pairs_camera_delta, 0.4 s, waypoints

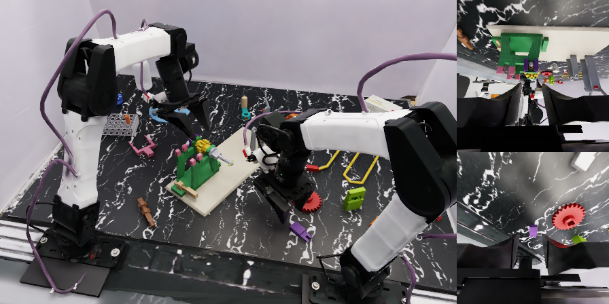R 143 136 809, -9 65 75, 75 -45 49, 53. L -79 -56 888, 26 87 42, 66 -48 58, 47. Camera 716, 0 -72 -69

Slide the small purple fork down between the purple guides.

R: position x=+16 y=+10 z=-2 rotation rx=-5.9 ry=+4.5 rz=-2.3 grip=+1 | L: position x=+0 y=+0 z=+0 rotation rx=+0.0 ry=+0.0 rz=+0.0 grip=-1
